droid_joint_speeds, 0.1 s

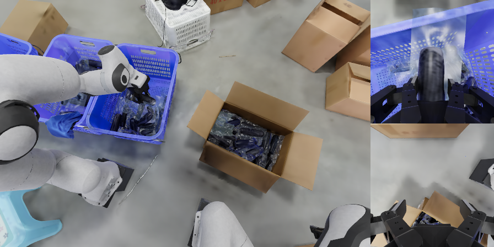R joints -38 -44 -21 -153 -16 111 59, 154 -600 487, 0 -2 -100, -47 88 -2, 85. L joints 3 -2 -4 -147 -26 141 67, 438 252 320, -2 -27 -96, -100 6 1, 41. Camera 115 -107 1134, 31 12 -94, 36 -93 0

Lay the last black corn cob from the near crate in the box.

[0.00, 0.00, 0.00, 0.00, 0.00, 0.00, 0.00, 0.00, -0.27, -0.16, -0.34, 0.05, 0.00, 0.05, -1.08, 0.99]
